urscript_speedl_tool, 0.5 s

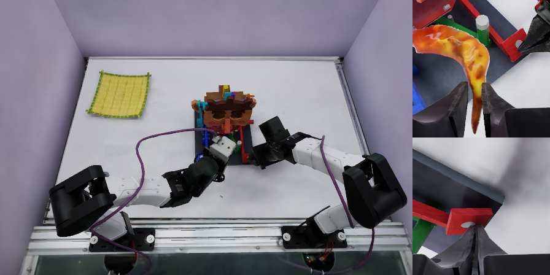R 169 918 428, -18 93 33, 32 37 -87, 0. L 66 836 395, 54 32 78, 81 3 -58, 14. Camera 954, 1 87 49, 100 -1 0

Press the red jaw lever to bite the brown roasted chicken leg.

speedl(in_tool([-0.001, 0.000, -0.001, 0.00, 0.00, 0.00]), a=5) # right
rq_move(255) # right
speedl(in_tool([0.007, -0.017, 0.020, 0.00, 0.00, 0.00]), a=5) # left
rq_move(255) # left
